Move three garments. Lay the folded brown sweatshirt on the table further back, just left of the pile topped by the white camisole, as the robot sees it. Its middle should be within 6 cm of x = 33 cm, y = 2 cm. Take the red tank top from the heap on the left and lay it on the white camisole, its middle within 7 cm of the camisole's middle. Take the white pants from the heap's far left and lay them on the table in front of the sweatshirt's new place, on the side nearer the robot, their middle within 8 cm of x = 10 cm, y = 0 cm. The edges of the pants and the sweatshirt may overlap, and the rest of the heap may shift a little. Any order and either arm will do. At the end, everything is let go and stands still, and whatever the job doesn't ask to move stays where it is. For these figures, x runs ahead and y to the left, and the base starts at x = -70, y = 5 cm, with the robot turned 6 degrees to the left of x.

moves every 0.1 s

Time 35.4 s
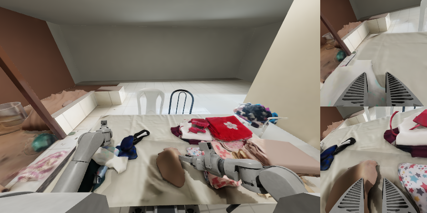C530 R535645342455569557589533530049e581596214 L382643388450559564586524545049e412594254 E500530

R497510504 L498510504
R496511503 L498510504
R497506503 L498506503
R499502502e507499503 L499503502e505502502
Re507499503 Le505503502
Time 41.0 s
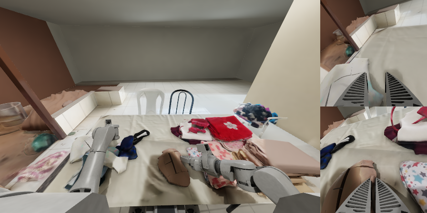C530 R534650344454569556589534531008e587594215 L381644388440560553579532552047e425598265 E500530

L496479497
L495480493500501500500
L494488492
L496497494499501501500
L498502496
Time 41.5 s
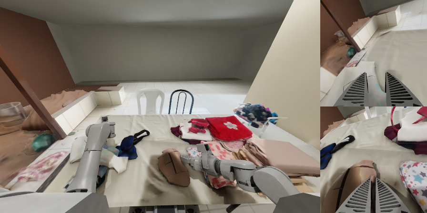C530 R534650344454569556589534531008e587594215 L378638385440560553579533552047e423597264 E500530

L498502496
L498502496
L498502496500502500500
L500501498
Le502501499
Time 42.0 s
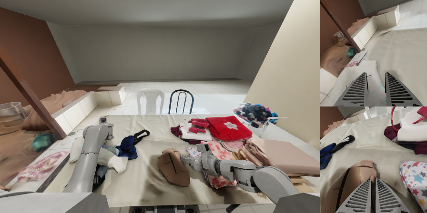C530 R534650344454569556589534531008e587594215 L376638383440559554579534551047e422597261 E500530

Le504501501
L502502500
hold
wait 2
L500507501499500500500
L499512501499499499500
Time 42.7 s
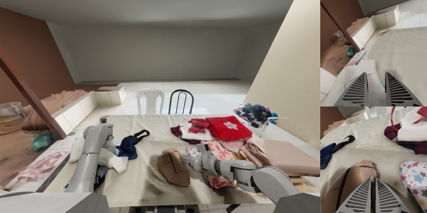C530 R534650344454569556589534531008e587594215 L376640383441560553580534550047e423598261 E500530

L499513502
L499507502
L499506502499500500500
L500506502
L500505502
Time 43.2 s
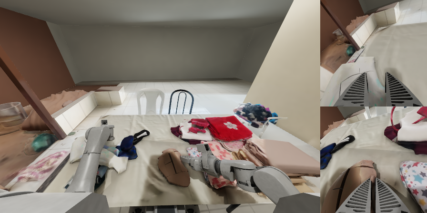C530 R534650344454569556589534531008e587594215 L376644384441562552580534550047e423598262 E500530

L499505502
L499505501
L499506501499500500500
L500505501
L500502501
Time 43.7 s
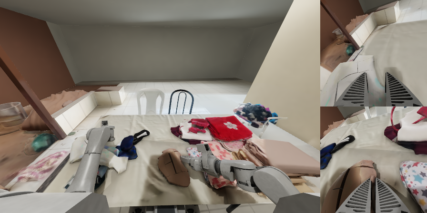C530 R534650344454569556589534531008e587594215 L376646384441562552580534550047e423598262 E500530

hold
hold
hold
L500502501500500500485
L500505501500500500485
L500506501500500500492
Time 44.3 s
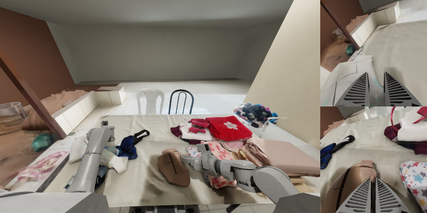C530 R534650344454569556589534531008e587594215 L376647384441562552579534550040e423598262 E500530

L500507500500500499493
L501506499500500499477
L500505499500500500485
L500504498499500500476
L501503497499500500483
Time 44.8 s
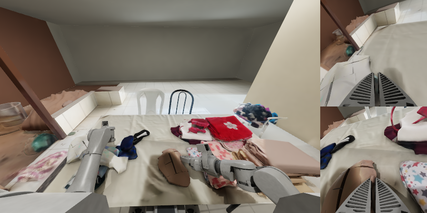C530 R534650344454569556589534531008e587594215 L376647385441561553580533551009e422598262 E500530

L501504497499500500492
L501504497499500500492
L501504497499500500492
L500504497
L501503497
L501503498
L501503498
L501503498
L501503498
L501503498
L501503498
L501503498
L501503498
L501503498
